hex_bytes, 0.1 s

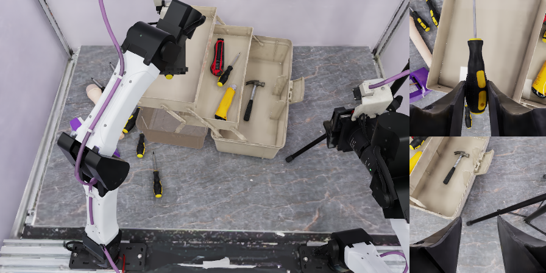R 281 655 411, -15 34 93, 99 0 16, 46. L -108 651 576, -13 72 68, 99 12 7, 24. Camera 962, -2 87 50, 100 3 0

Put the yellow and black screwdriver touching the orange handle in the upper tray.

8008008008008008007C87D37D88B88297CF808FEC
